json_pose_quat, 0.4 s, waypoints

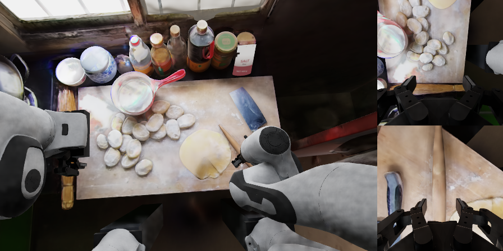R 294 -205 48, -2 -2 -100, -54 84 0, 54. L 327 272 320, -1 -2 -100, -100 -2 1, 85. Camera 232 5 908, 22 -1 -98, -7 -100 0
{"right": {"position": [0.294, -0.205, 0.048], "rotation": [0.013, 0.282, -0.959, 0.005], "gripper": 0.054}, "left": {"position": [0.327, 0.272, 0.320], "rotation": [0.013, 0.715, -0.699, 0.004], "gripper": 0.085}}

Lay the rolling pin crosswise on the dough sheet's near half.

{"right": {"position": [0.294, -0.207, 0.044], "rotation": [0.007, 0.286, -0.958, 0.004]}}
